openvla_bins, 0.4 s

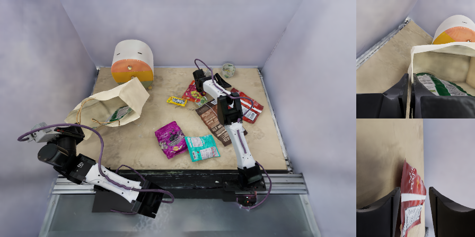R 300 -193 1025, 87 -23 43, 31 -41 -86, 44. L -429 27 691, -37 -78 51, 79 -55 -28, 4. Camera 857, 0 -48 -88

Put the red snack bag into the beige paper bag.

134 136 134 128 127 125 129 128 128 128 128 128 128 0
